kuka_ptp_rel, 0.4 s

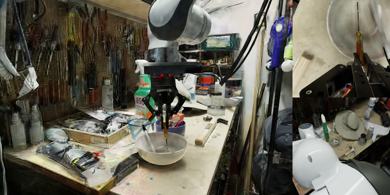R joints 19 9 -26 -126 12 131 46, 523 -38 77, -8 12 -99, 88 48 -1, 11. Camera 306 488 266, 46 -87 -19, -89 -46 -2

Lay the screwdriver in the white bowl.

PTP_REL {A1 -0.27, A2 0.03, A3 0.22, A4 -0.02, A5 -0.01, A6 0.09, A7 -0.06}
GRIP(0.3)
